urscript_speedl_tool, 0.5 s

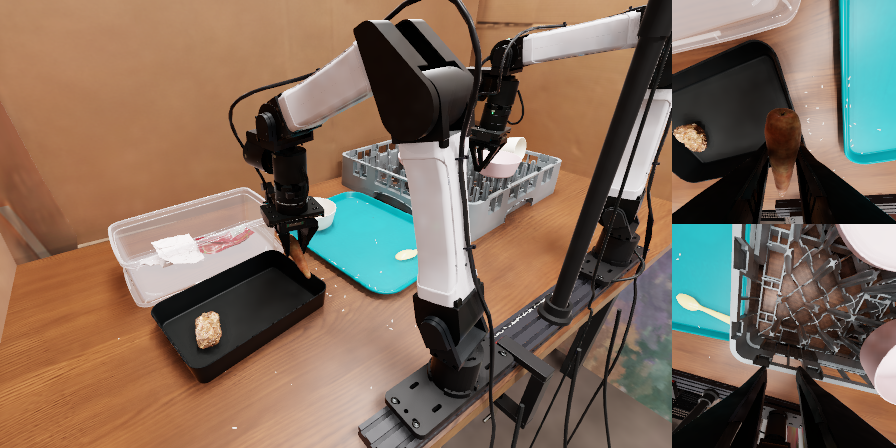R 351 307 813, -8 100 -2, 62 7 78, 28. L -82 375 556, -2 100 1, 90 2 43, 27. Camera 475, 0 50 87, 100 1 0

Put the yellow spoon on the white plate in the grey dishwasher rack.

speedl(in_tool([0.036, -0.121, 0.022, -0.01, -0.05, -0.70]), a=5) # right
rq_move(165) # right
speedl(in_tool([0.001, -0.040, 0.013, 0.00, -0.01, -0.20]), a=5) # left
rq_move(255) # left
